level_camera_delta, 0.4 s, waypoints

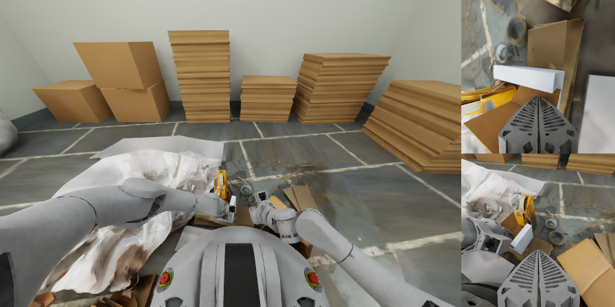R 111 705 402, -18 79 59, 96 0 29, 0. L -58 866 488, 6 89 45, -9 45 -89, 0. Base. Camera 976, 0 63 78, 100 0 0

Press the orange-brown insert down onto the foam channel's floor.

R500500500 L501504501500500500500 B500500500
